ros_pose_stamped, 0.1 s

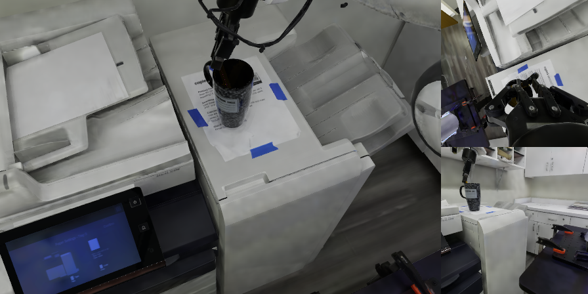R 693 93 176, -7 37 -93, 88 -41 -23, 37. Camera 146 343 785, 48 -23 -85, -43 -90 0
pose: {position: {x: 0.6929, y: 0.0931, z: 0.1756}, orientation: {x: -0.837, y: -0.513, z: -0.067, w: 0.178}}
gripper: {position: 0.0370}

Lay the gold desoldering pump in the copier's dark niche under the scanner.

pose: {position: {x: 0.6892, y: 0.0935, z: 0.1776}, orientation: {x: -0.837, y: -0.514, z: -0.068, w: 0.174}}
gripper: {position: 0.0365}
